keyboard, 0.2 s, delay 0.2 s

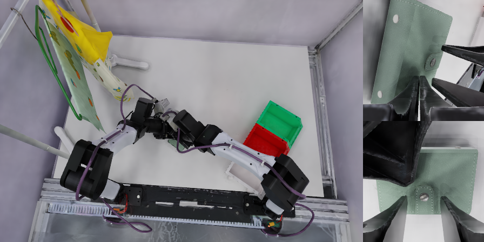R 11 914 204, -42 86 30, 59 1 81, 35. L -22 924 209, 79 60 9, 61 -78 -12, 0. Camera 966, 0 96 28, 100 0 0

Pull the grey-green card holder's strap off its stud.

R> d1 r1 x1 L> d1
